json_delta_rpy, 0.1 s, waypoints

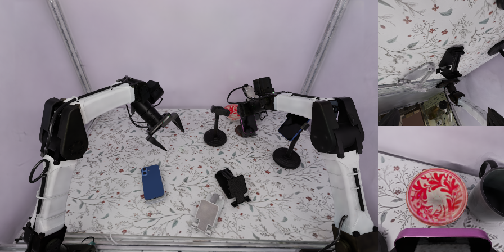R 601 -241 118, 71 19 -68, 29 -96 4, 71. L 347 82 166, -22 -63 -74, 63 -67 39, 94. Camera -174 4 668, 76 3 -64, 2 -100 -2

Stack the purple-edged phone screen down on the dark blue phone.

{"right": {"position": {"x": -65.3, "y": 2.6, "z": 69.3}, "rotation": {"roll": -0.1, "pitch": -0.8, "yaw": -0.3}, "grip": 0.59}, "left": {"position": {"x": 35.6, "y": -38.5, "z": 32.5}, "rotation": {"roll": -17.9, "pitch": 14.6, "yaw": 3.9}}}
